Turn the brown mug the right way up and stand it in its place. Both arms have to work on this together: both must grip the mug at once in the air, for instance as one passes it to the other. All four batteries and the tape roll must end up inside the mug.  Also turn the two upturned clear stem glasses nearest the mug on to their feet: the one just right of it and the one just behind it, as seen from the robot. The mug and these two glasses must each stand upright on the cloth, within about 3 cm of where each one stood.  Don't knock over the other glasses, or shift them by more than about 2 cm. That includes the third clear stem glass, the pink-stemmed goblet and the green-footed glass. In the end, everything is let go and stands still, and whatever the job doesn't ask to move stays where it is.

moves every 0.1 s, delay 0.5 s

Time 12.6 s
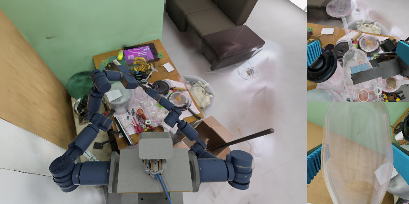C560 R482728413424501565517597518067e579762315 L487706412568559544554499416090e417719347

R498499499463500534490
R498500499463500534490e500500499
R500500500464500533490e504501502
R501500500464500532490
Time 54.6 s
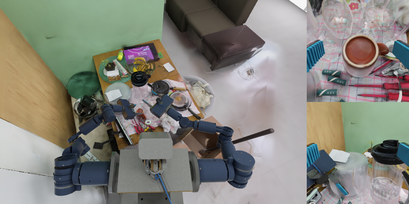C560 R494742400422500563563501578092e622747334 L476792397562571533547499412082e381756324

L503508501
L504511502
L503507501
L501505500
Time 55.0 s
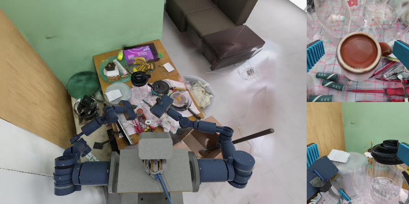C560 R494742400422500563563501578092e622747334 L478797397562571533547499412082e383758323

L502506501
L501504501500500499460
L500500500500500499460e503504497
L500500500500500500460
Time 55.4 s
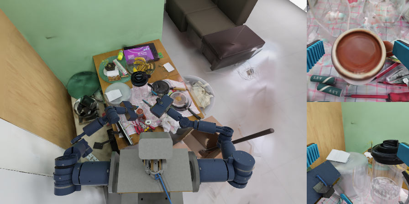C560 R494742400422500563563501578092e622747334 L480801398562571533547499412082e384759323

L500500499500500500460
L500500500500499500460
L500500500499499500460
L500495500
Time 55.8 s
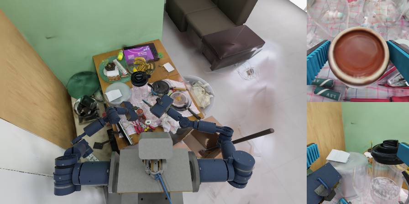C560 R494742400422500563563501578092e622747334 L480802398563570533547499412063e385759322

L499490500
L497484499
L495479499
L494481500
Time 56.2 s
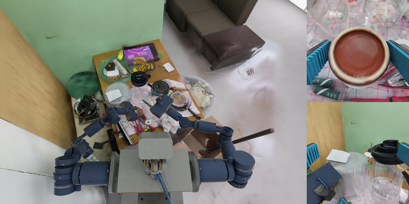C560 R494742400422500563563501578092e622747334 L480802398563570533547500412063e385760322

L495484500
L497492500
L499498500
hold
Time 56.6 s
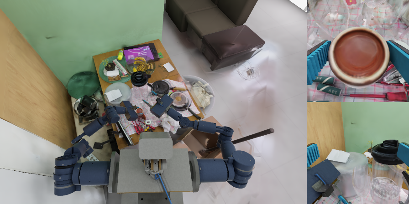C560 R494742400422500563563501578092e622747334 L479796397562571532547499412063e384758323

hold
L500490500
L500481501500499500490
L500470501501498500490
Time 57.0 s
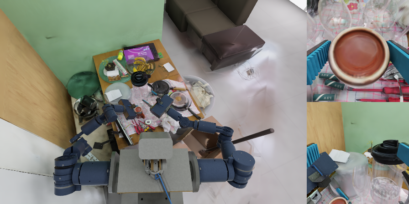C560 R494742400422500563563501578092e622747334 L478792397562571533547499412063e383757324

L500462500501497500490
L500456501500496500490
L500452501500496500490
L500450500501497500490
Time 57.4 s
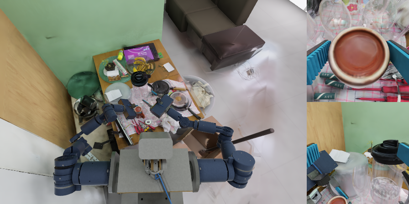C560 R494742400422500563563501578092e622747334 L478789397562571533548499412064e383755326

L500450500501497500490
L507456510500497500490
L513460521
L520465526
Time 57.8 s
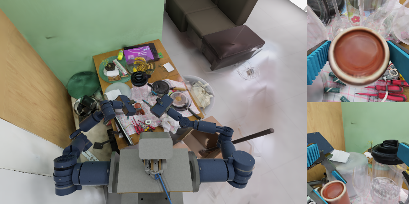C560 R494742400422500563563501578092e622747334 L477770397560571536553499415064e384749331

L526469528
L527473507
L526476486
L522481482
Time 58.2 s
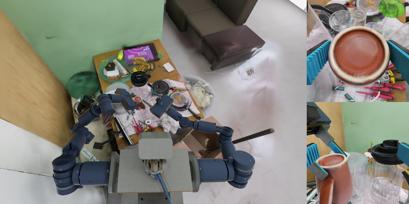C560 R494742400422500563563501578092e622747334 L480751402559571539556499417064e389738340

L519485485
L513489490
L509492492
L504496496e509501499
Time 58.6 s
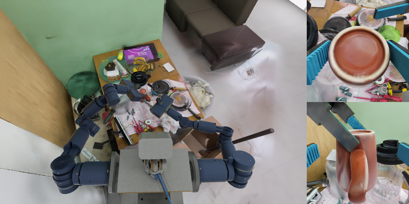C560 R494742400422500563563501578092e622747334 L491740405559571538556499417064e399727346

Le506503499
hold
hold
R500500500500500499460
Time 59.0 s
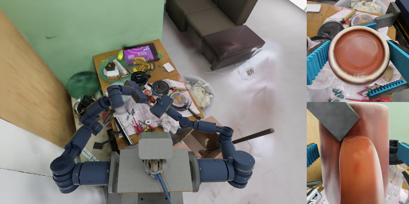C560 R494742400422500563563501578092e622747334 L497735401559571539556499417064e404725347

R500500500500500499460
R500500500500500500460
R500500500500500500460
R500500500500500500460
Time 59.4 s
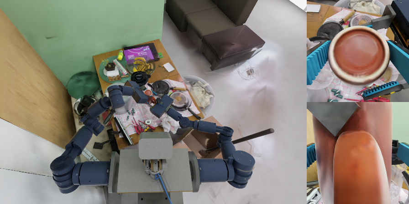C560 R494742400422500563563501578092e622747334 L498734400559571539556499417064e406725347

hold
hold
hold
hold
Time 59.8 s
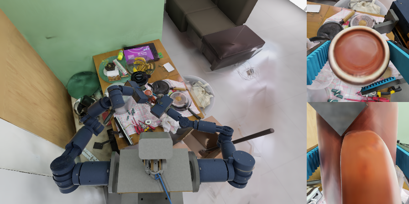C560 R494742400422500562562501578074e622747334 L498734400559571539556499417064e406725347

hold
L500500500500500500517
L500500500500500500517
L500500500500499500511
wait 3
L494493497
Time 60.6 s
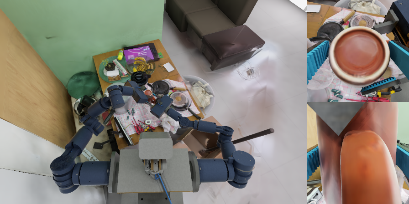C560 R494743400422501562562501578074e622747334 L497734400559571539556499417081e406725347

L488486493
L484482490
L482479489
L484481490
L486484491e501497500
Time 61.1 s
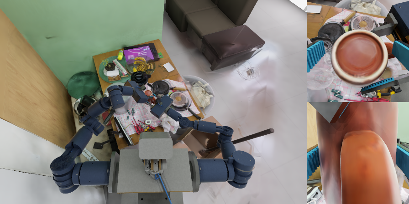C560 R494743400422501562562501578074e622747334 L497733400559571539556499417081e405724347

L493492496e505501500
L499498499
hold
hold
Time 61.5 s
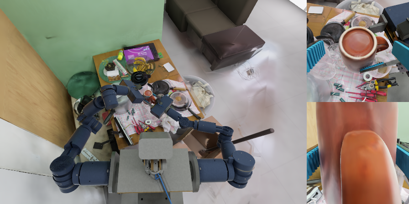C560 R494743400422501562562501578074e622747334 L490724395559571539556499417081e402722348

R500499500482500515490 L499501500500500500460
R499499500465500530490 L499501500500500500460
R499502499461500533490 L500500500500500500463
R500503499460500533490 L500500500500500500481
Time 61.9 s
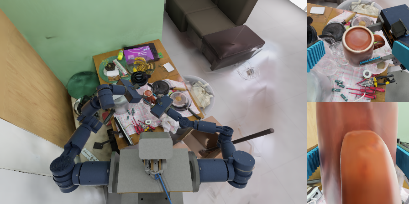C560 R494743400422501562562501578074e622748333 L488722394559570539556499417081e402721348

R499501499460500534490 L500500500500500500493e508504499
R499501499460500534490 Le510505498
R499502498459499533490
R499502499460499533490
